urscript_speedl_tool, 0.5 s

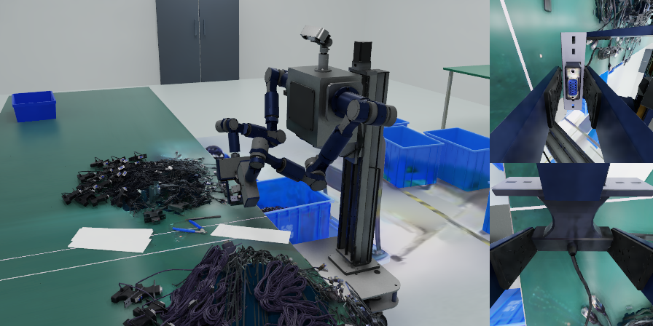R -23 794 1745, 9 95 -31, -97 0 -26, 74. L -11 761 1700, -17 71 68, -19 -70 69, 22. Camera 857, 0 34 94, 100 0 0

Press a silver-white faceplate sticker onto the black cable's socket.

speedl(in_tool([0.001, -0.003, 0.001, 0.01, 0.01, 0.00]), a=5) # right
rq_move(92) # right
speedl(in_tool([0.001, 0.002, 0.002, 0.00, 0.00, 0.00]), a=5) # left
rq_move(160) # left
